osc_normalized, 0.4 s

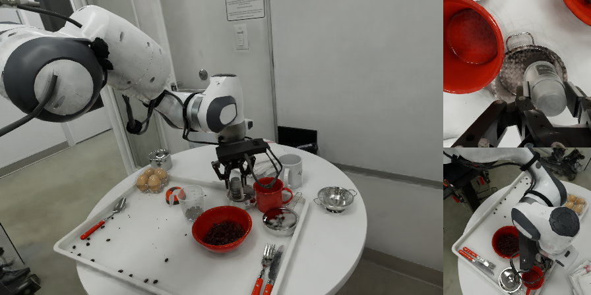R 742 -76 82, -1 2 -100, -70 71 3, 38. Camera 120 -516 576, 72 55 -43, 54 -83 -14

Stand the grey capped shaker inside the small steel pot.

[0.000, 0.001, -0.075, 0.000, 0.000, 0.000, 1.00]
